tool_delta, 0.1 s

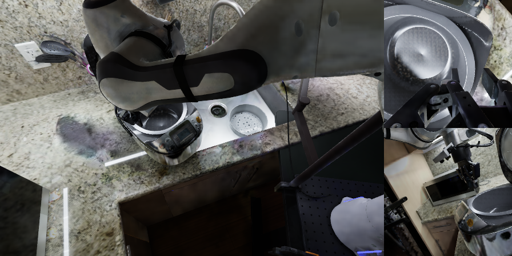R -149 504 358, 0 100 0, -52 0 -85, 32. Camera 876, 0 84 54, 100 0 0

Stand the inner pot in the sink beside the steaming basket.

R480510533500501502499
